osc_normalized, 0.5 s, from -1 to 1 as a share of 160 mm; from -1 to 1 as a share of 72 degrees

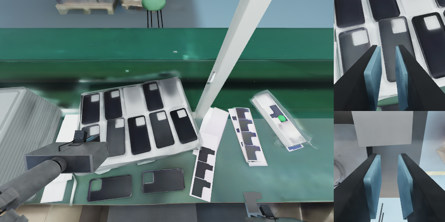R 206 -413 7, 1 1 -100, 0 -100 -1, 15. L 446 157 182, 59 0 -81, 1 -100 0, 13. Camera 316 -82 625, 48 0 -87, 0 -100 1

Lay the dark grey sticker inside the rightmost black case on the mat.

[0.124, -0.004, -0.008, 0.000, 0.001, -0.002, 0.66, 0.000, 0.000, 0.000, 0.000, 0.000, 0.000, 0.71]
